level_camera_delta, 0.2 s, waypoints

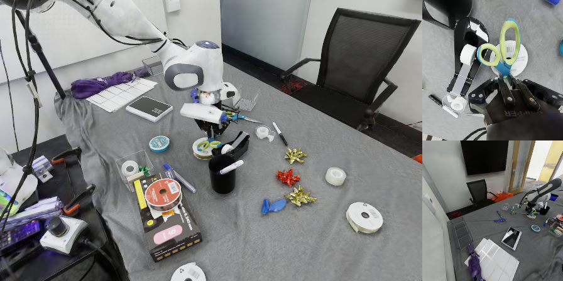R -30 594 690, -1 100 -3, -90 0 44, 21. Camera 628, -4 66 75, 100 6 0

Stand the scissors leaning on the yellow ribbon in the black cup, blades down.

R499470498499499500479
